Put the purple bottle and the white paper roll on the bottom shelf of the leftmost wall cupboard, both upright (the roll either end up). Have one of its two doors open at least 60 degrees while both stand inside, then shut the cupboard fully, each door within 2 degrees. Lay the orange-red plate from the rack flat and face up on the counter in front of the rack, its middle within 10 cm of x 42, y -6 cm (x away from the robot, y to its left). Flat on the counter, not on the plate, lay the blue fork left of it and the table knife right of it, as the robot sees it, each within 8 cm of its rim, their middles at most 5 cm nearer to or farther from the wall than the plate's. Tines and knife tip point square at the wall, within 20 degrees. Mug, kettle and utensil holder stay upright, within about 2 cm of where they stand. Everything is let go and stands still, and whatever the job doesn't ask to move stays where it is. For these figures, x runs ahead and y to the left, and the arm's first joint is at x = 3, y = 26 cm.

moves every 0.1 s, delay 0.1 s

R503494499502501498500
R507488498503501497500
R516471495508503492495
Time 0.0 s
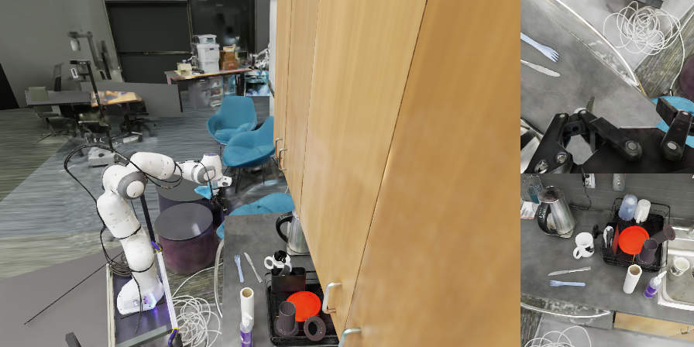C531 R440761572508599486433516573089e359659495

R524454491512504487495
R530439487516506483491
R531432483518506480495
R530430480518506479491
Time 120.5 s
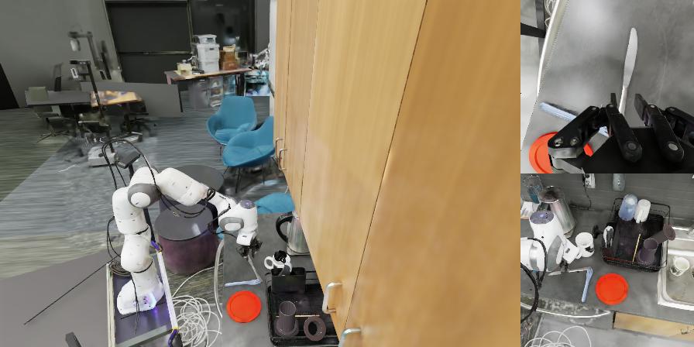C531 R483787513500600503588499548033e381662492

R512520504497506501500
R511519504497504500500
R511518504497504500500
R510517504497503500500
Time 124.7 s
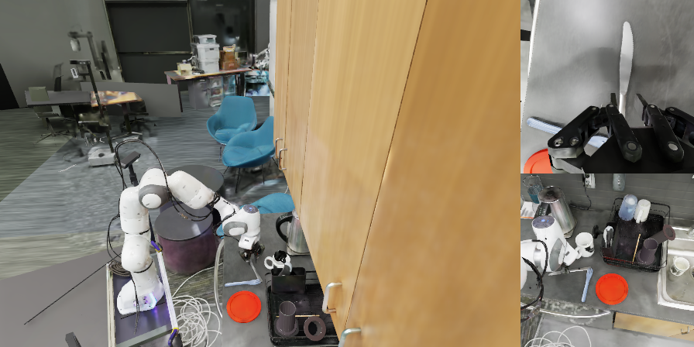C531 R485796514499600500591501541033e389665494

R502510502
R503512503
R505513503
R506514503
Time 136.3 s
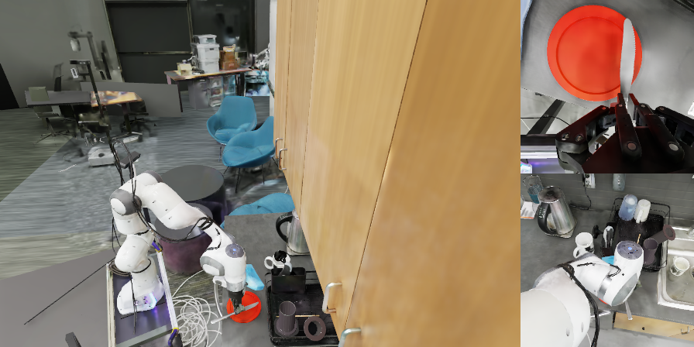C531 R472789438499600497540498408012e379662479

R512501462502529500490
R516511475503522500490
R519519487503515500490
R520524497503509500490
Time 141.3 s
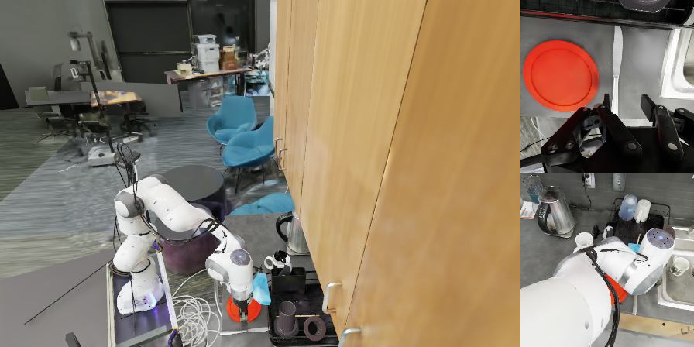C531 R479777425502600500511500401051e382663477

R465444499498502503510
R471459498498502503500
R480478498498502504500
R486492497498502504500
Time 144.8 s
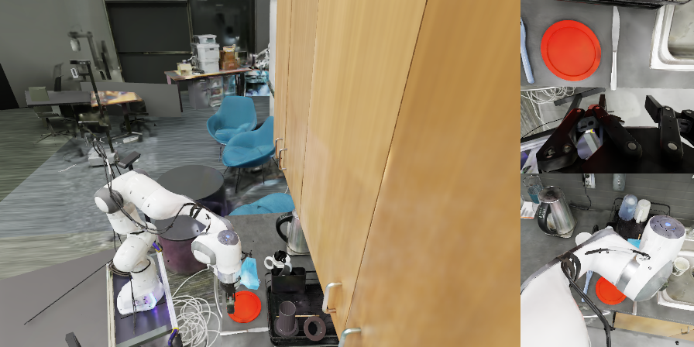C531 R468759425499600498510498401062e366660480

done
